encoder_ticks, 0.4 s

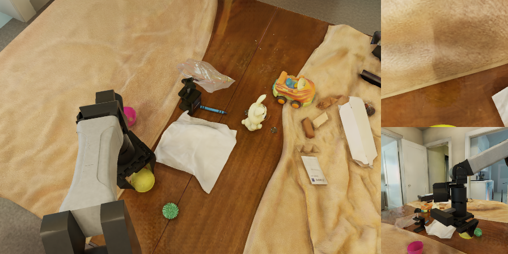R joints 44 115 91 -66 2 -32, 266 213 66, 2 -3 -100, 97 -24 3, 55. Camera 142 -6 752, 40 25 -88, 53 -85 0
2544,3354,3078,1294,2071,1681,55

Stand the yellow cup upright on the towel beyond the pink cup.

2509,3336,3188,1367,2010,1736,51
